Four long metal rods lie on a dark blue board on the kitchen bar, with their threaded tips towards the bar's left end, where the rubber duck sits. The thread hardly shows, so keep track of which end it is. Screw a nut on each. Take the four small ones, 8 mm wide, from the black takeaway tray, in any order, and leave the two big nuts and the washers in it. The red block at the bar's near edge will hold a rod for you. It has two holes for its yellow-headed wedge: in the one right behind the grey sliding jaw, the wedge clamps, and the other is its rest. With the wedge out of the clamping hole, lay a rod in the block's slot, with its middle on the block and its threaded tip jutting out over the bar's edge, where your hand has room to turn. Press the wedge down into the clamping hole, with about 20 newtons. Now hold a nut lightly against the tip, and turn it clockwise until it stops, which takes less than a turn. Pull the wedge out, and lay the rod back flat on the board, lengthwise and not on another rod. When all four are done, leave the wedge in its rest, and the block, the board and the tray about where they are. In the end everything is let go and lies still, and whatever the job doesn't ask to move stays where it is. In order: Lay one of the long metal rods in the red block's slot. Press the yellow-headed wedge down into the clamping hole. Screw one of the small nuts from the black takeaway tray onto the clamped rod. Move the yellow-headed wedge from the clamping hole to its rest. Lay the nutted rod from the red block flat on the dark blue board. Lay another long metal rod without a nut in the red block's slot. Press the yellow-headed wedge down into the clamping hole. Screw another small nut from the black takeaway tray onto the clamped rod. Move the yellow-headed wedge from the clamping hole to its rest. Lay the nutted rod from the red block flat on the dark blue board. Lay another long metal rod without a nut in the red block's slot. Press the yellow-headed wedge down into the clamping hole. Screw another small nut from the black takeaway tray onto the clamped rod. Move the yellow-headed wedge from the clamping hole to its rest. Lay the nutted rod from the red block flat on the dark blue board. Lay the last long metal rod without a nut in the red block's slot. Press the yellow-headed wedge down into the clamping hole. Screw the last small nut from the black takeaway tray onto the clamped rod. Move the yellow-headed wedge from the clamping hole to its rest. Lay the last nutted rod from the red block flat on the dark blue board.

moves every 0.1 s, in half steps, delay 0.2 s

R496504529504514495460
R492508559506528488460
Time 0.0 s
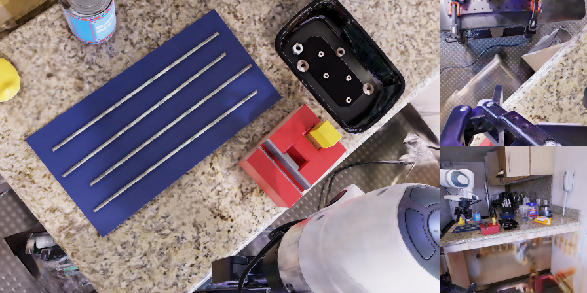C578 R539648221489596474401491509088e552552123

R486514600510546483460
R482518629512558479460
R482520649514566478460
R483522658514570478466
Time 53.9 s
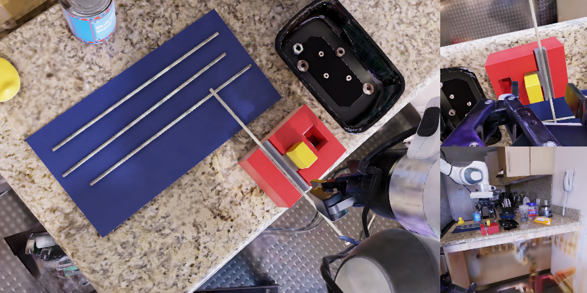C578 R565640257494599509414500448056e552551133

R492558527487484495500
R504560512489492495500
R509560506492496496500
R507562503495496496500
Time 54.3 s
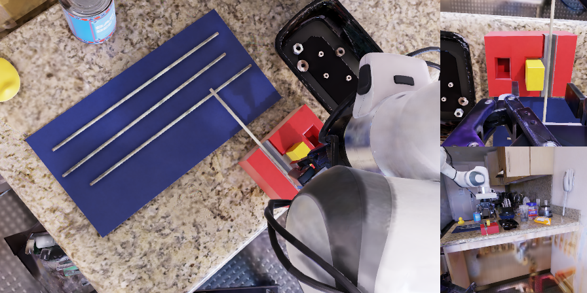C578 R560646264498600503426500433056e552551146

R507568500495498496500
R507556495495498496500
R505540494495498496500
R505526494
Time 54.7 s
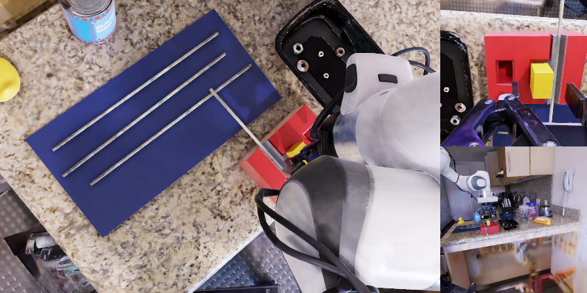C578 R560652265498600502426500433056e552552149

R505518494
R505518494
R504518492
R503516493
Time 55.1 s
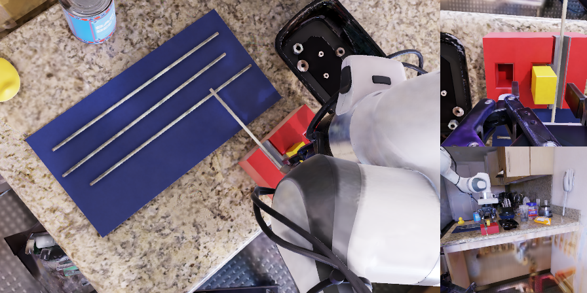C578 R561654266498600501426500433056e552552151

R502512496
R502508499
R503502501
hold
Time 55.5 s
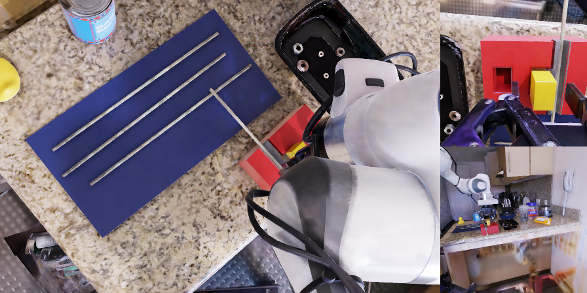C578 R561656265500600500427500432056e552552151

hold
hold
hold
hold
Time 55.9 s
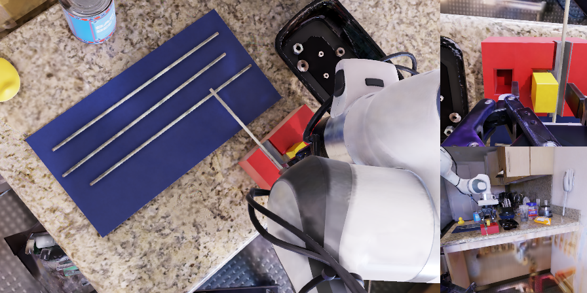C578 R561657265500600499427500432056e552552152

R500498500500500500460
R500498500500500500460
R500498500500500500460
R500498500500500500460
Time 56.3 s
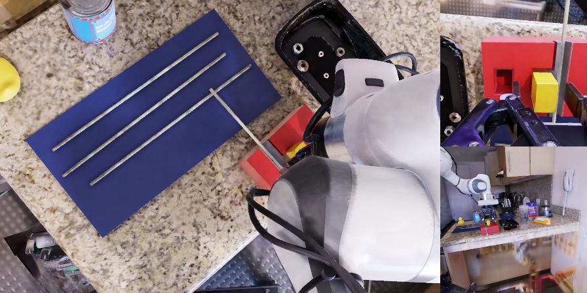C578 R561657265500600499427500432049e552552152

R500498500500500500465
R500498500500500500474
R501498502501500502477
R501498502501500502477
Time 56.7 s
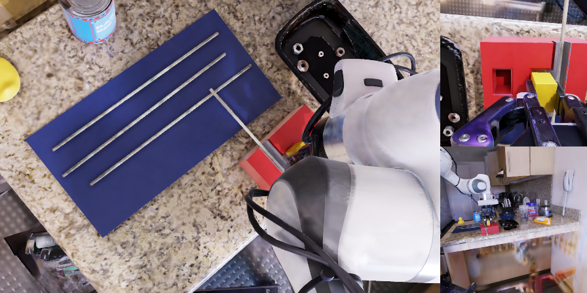C578 R561657264500600499427499432023e552552151

R501498502501500502477
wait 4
R501480502
R501462502
R501444502
R501424502
R501414502
R501404502
R501406502
R501426497
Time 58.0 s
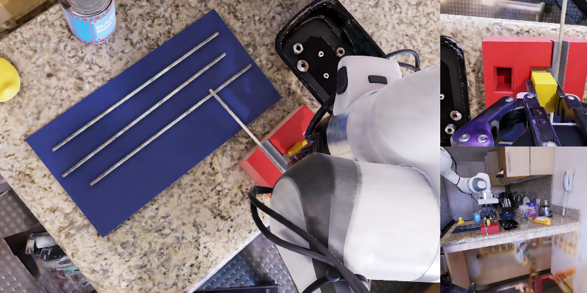C578 R561653265500600499427499432023e552552151

R516460509
R528486519
R540506533493498500490
R547518543493498500490
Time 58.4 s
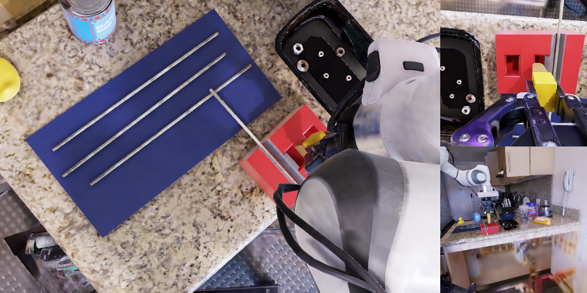C578 R563642267500600503426502432023e553552148

R531518534493498500490
R514512524493498500490
R497506514494498502490
R490500507494496502490
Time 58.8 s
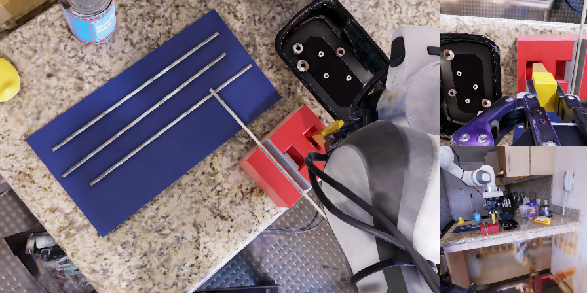C578 R570644271500600502426502433023e553552153

R490498502496496501490
R490498500494496502490
R489498498
R490500500
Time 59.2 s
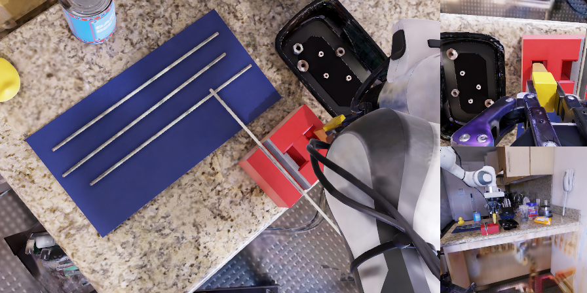C578 R571644273500600502426501433023e553553155

R491502501
R496502501
hold
hold
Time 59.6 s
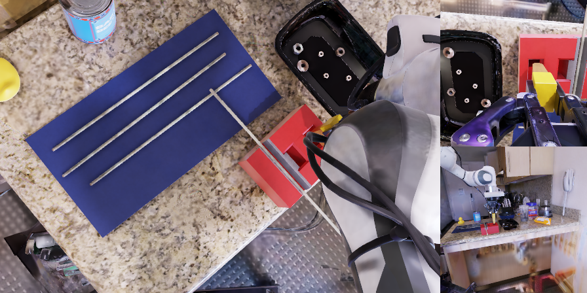C578 R570644273500600499427500432023e553553156

hold
hold
R498506497505502497490
R495514496507502493490
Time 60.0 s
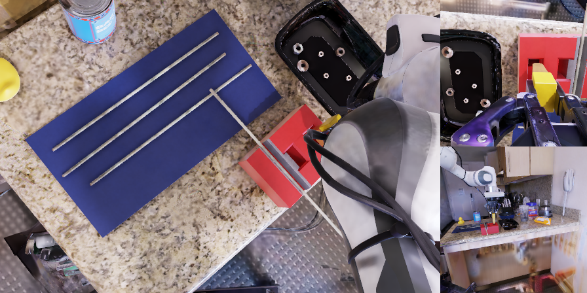C578 R570644273500600499427499432023e553553157

R497526495507502493490
R498536494507502493490
R504544492505502494490
R505548494505504494490
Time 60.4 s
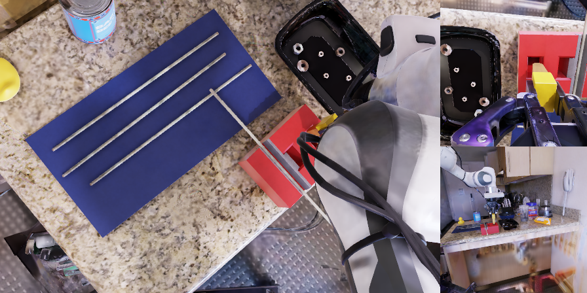C578 R568646273500600500428500431023e553553157

R504546495505504494490
R505542497504504495490
R503528498504502495490
R503518498504502495490
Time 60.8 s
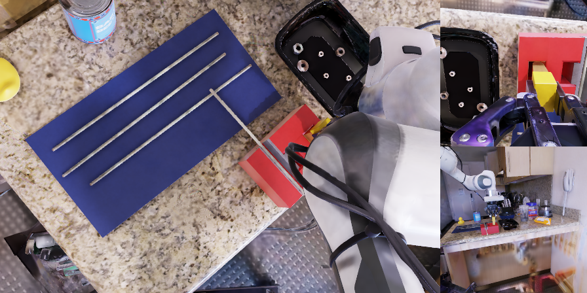C578 R569651273500600501427501431023e553553157

R503510498504502495490
R503508498504502495490
R503508498504502495490
R502508496504502495490
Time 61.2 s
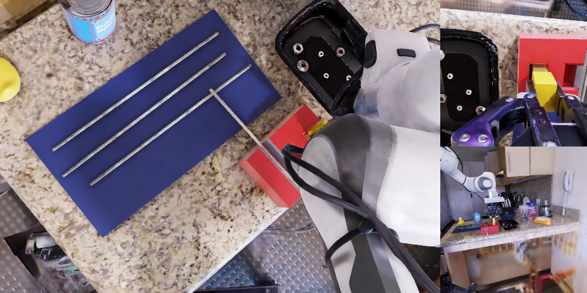C578 R569653273500600501427501431023e553553158

R502508496502502496490
R502508496
R502508496
R502508496
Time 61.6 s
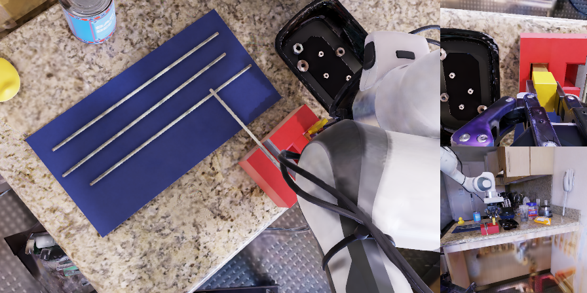C578 R569653273501600503427503432023e553553157

R502508496
R502508496
R502508496
R502508496
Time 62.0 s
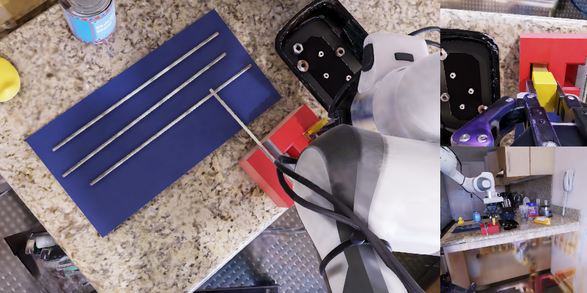C578 R569653273502600503427504432023e553553156

R502508496497500499525
R502508496497500499525
R502508496497500499525
R501502502500500500518
R502494506500500500509
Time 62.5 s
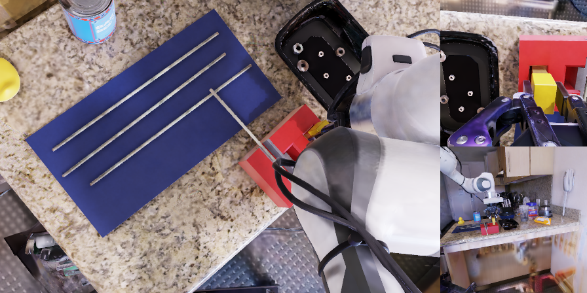C578 R569654272503600502427504432034e553553156

R500490507
R502490506
R502492506
R501494504
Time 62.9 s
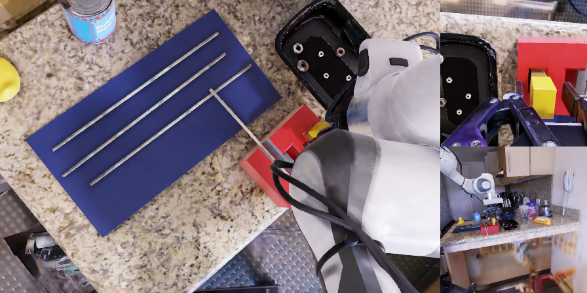C578 R569655272503600502427504432048e553553156

R501496502
hold
hold
hold
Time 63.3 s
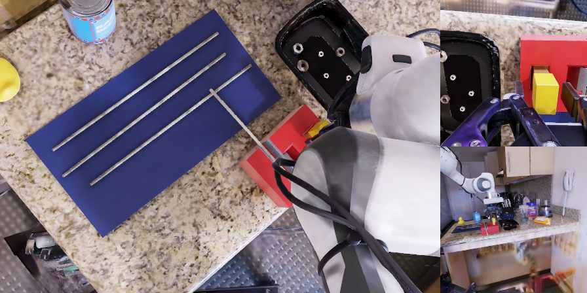C578 R569654273503600503427504432047e553553156

R499474498
R499446498
R478432503
R456430504
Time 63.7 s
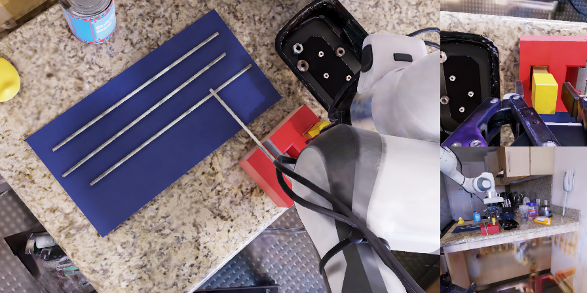C578 R569653272503600502427503432047e553553157

R416460502499500503500
R385488502498500504500
R369516503
R365532506496502505500
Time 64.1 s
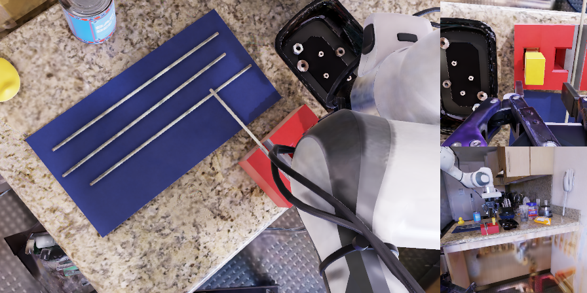C578 R563645274502600502427503432047e552553156

R405558503497502507482
R442580501499502506482
R477584502502502506484
R490582500502502506493
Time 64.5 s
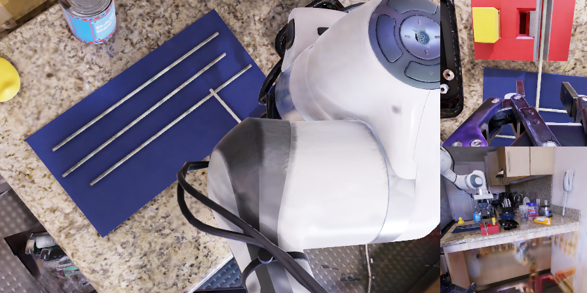C578 R545649274503600499427501431041e550554158

R493572497503502508500
R492564498505502507500
R492542498505502507500
R493524497505502507500
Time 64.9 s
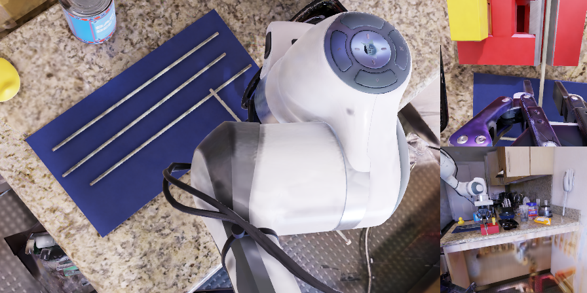C578 R544661275503600498427500431029e549555163

R493510497505502507500
R492504498505502507500
R493502497505502507500
R493502497505502507500
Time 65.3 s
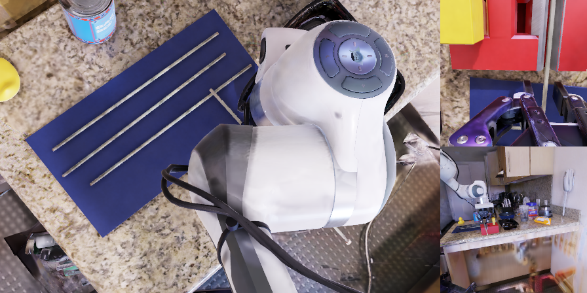C578 R544665275503600497427500431029e549556165

R494502495505502507500
R495500493
R497498492
R498494494
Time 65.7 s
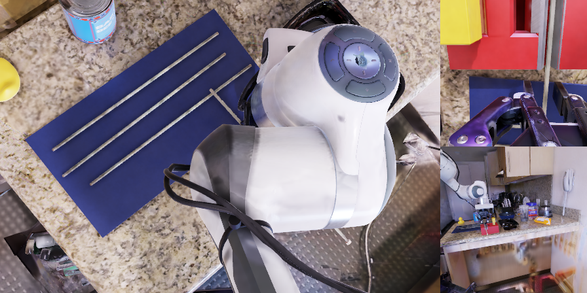C578 R543666275500600499426500433029e549555164

R499494496
R499496498
hold
hold
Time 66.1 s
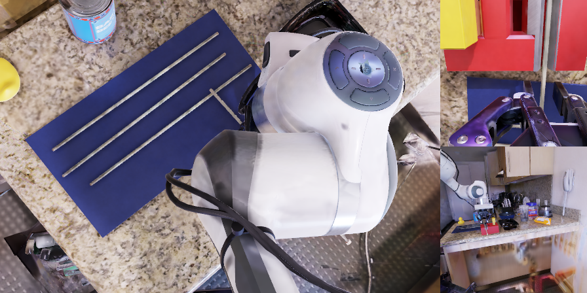C578 R543665274499600500426499432029e549555163

hold
hold
R501502502499500498471
R501502502499500498471
R501502502499500498473
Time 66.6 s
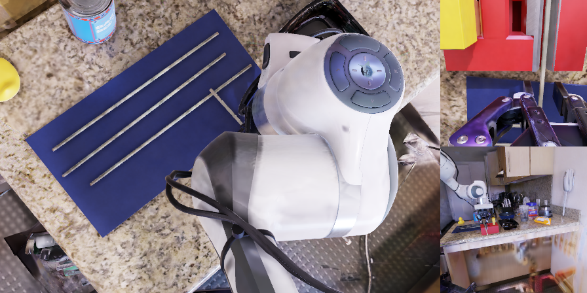C578 R543665274499600500427499432028e549555163

R501502502499500498482
R501502502499500498491
hold
hold
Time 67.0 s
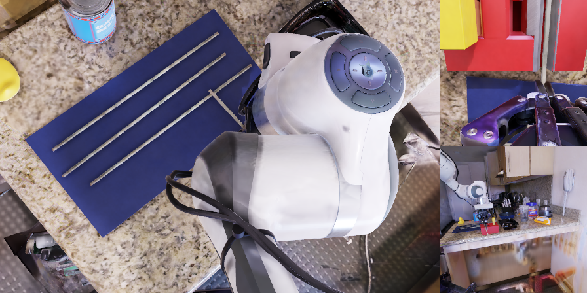C578 R543665274499600500427500432004e549555163

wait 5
R498474501
R498446501
R498418501
R500398500
R497408499502524499496
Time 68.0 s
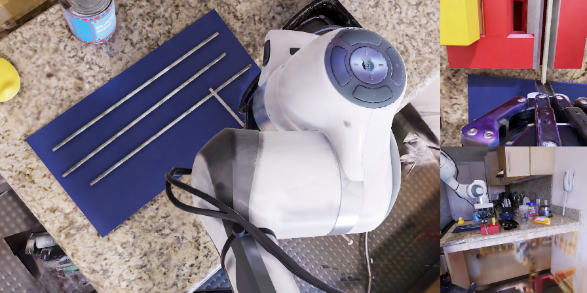C578 R543663275500600499427499432003e549555163

R496426501502546499496
R491456501502568499496
R488480504502578499496
R486494505500584500496
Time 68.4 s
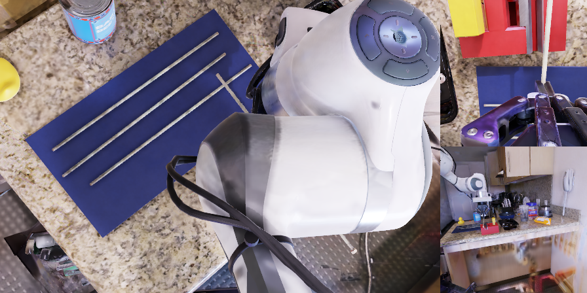C578 R542652276499600499419499442003e549554160

R486498507500586500496
R486502512502588499496
R486502515502588499496
R486504519502590499496
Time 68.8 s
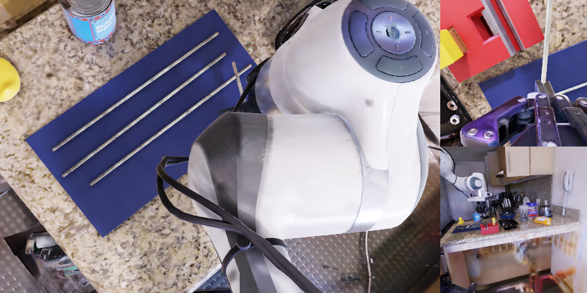C578 R539651276499600499402499480003e549554161

R486504522503590498496
R485504525503590498496
R485504525503588498496
R485504525503588498496
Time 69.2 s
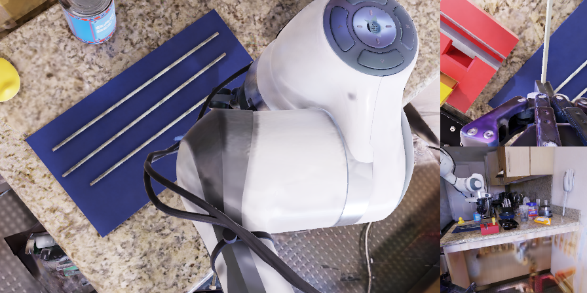C578 R537653277499600498403499525003e548555162

R487504524503588498496
R489526522503576498496
R492548520503564498496
R496572515503542498496
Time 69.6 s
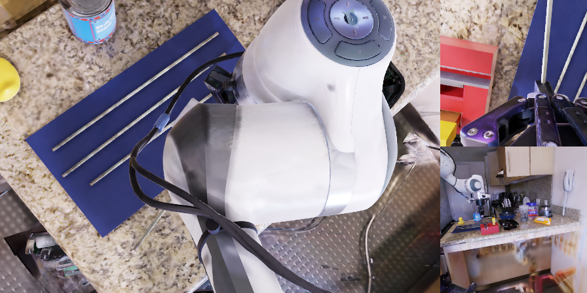C578 R534655279499600498423500563003e548556165

R501590512503526498496
R503584505504514499496
R507570503504508499496
R506546501504506499496
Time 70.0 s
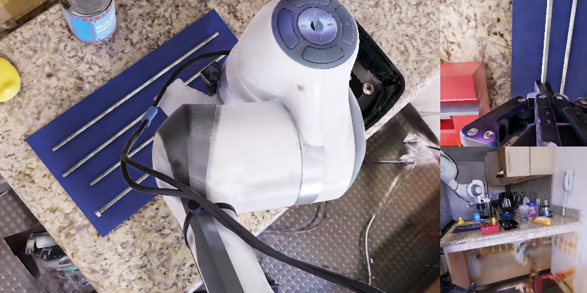C578 R532665281500600498437501578003e547558170

R506530501
R506512501
R506502498
R506498498
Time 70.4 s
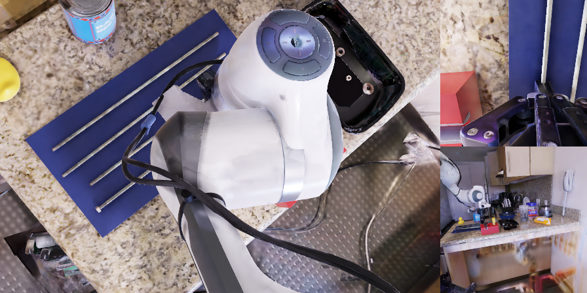C578 R532674281500600498438501579003e546559173

R506498498
R506498498
R506498498
R505498497
R505498494
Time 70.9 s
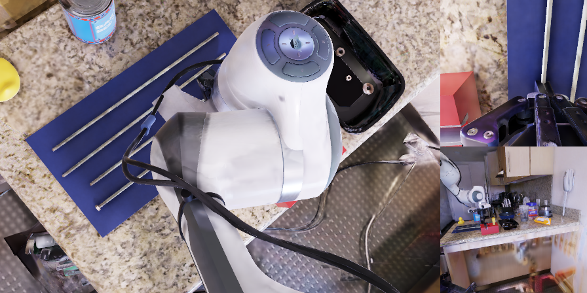C578 R532674282500600499439500579003e546559173

R505498494
R505498494
R504498495
R502498496
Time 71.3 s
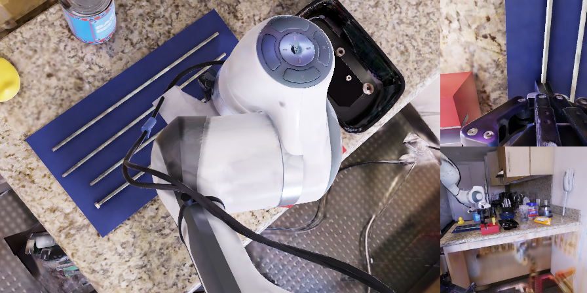C578 R533674282500600501440499580003e546559173

hold
hold
hold
hold
